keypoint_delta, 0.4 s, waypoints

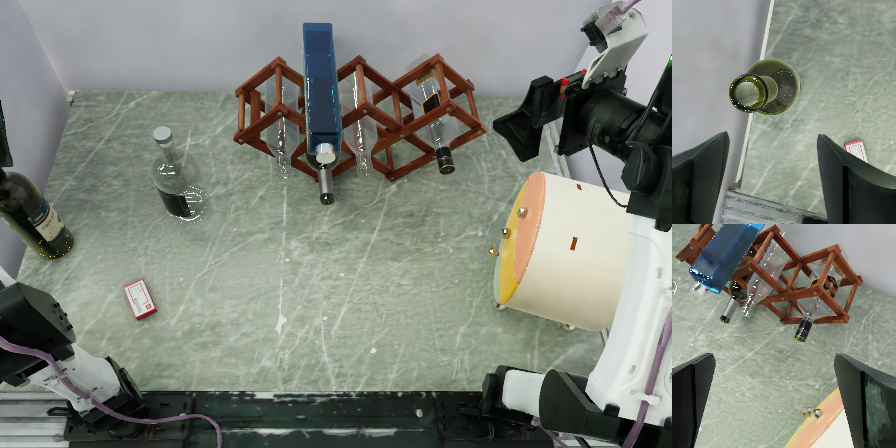R 263 496 469, -46 32 83, 88 1 48, 86. L -496 633 481, -21 75 63, 97 10 21, 64. Camera 949, 3 86 51, 100 -3 0

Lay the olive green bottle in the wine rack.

R500500500496501497504501502 L483497500503501497513514491
